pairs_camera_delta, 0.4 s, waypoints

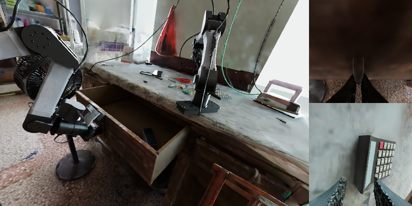R 349 -169 845, 35 93 6, 53 -14 -84, 39. L -260 134 600, 44 29 85, 75 39 -53, 9. Camera 498, 15 -88 -44

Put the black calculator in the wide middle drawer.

R: position x=+15 y=+41 z=-3 rotation rx=-6.4 ry=+6.5 rz=+1.1 grip=+1 | L: position x=+0 y=+0 z=+0 grip=-9
